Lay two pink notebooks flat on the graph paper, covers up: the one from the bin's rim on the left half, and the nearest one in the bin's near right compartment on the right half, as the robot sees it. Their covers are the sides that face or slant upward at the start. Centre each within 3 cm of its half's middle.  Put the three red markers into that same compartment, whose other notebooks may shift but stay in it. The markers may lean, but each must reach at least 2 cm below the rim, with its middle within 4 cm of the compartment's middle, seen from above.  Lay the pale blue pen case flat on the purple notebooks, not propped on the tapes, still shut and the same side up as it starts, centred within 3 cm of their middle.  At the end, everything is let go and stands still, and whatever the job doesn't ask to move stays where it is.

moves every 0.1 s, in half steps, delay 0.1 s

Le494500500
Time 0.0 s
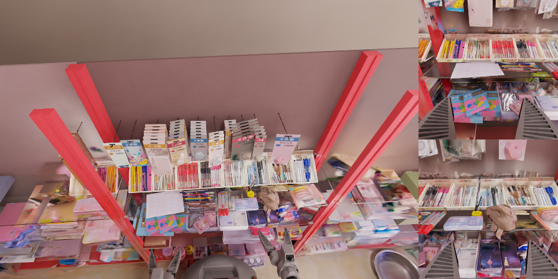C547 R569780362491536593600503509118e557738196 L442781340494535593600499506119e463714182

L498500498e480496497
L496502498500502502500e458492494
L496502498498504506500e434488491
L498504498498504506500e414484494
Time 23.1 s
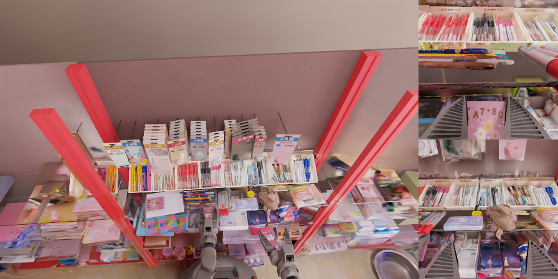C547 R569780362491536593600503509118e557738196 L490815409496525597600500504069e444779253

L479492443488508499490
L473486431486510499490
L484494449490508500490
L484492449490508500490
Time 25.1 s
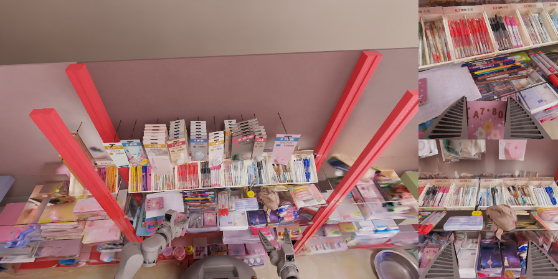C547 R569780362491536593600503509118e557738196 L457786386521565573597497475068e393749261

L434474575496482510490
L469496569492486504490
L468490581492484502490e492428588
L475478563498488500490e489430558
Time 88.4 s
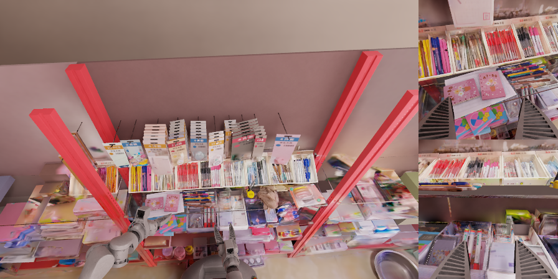C547 R511817383482528594598503517084e572772232 L430768379514565574598500481118e382719243

R549466440488494499530
R539472448490494500519
R520488469494496502511
R503500484
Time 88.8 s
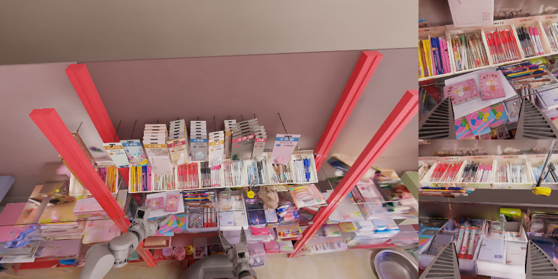C547 R521810374480534592598503520117e581765222 L430768379514565574598500481118e382719243

R496504494
hold
hold
hold
hold
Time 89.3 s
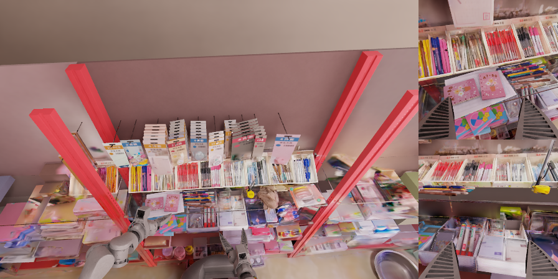C547 R521811372479535591598503521118e582764221 L430768379514565574598500481118e382719243

hold
hold
hold
hold
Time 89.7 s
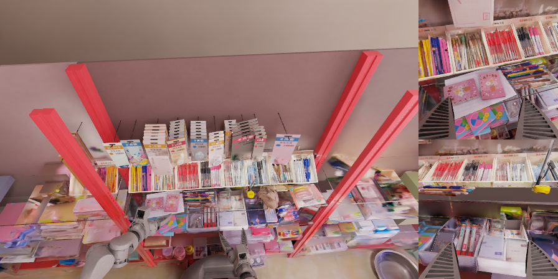C547 R521811372479535591598504521118e582764221 L430768379514565574598500481118e382719243

hold
hold
hold
hold
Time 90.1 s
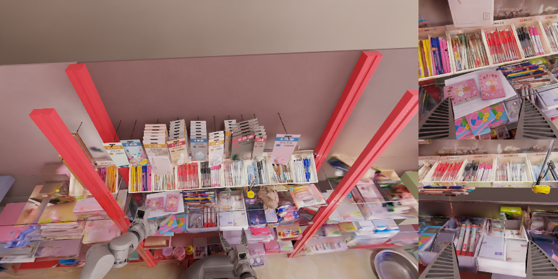C547 R521811372479535591598504521118e582764221 L430768379514565574598500481118e382719243

done
